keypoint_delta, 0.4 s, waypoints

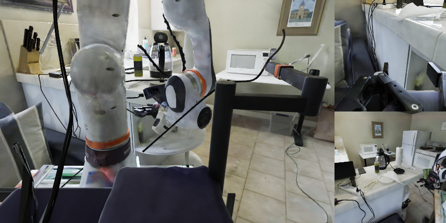R -107 277 789, -64 17 75, 76 -1 65, 64. Camera 239, 0 35 94, 100 0 0

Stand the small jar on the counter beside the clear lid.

R480615545583526579610529508
